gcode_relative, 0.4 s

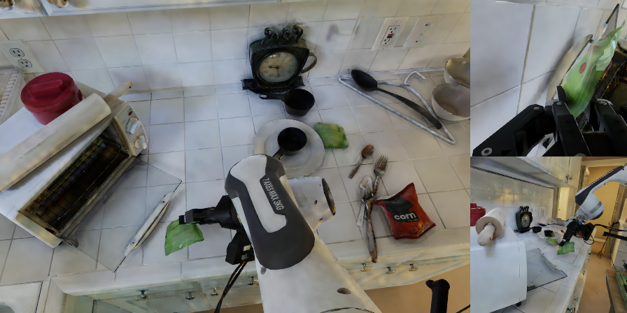R 449 78 80, 29 77 -58, -15 63 76, 21. Camera 171 33 763, 52 -13 -84, -24 -97 0

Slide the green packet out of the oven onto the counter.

G91 G1 X4.6 Y6.2 Z-25.9 A0.0 B0.0 C0.0 S0.0
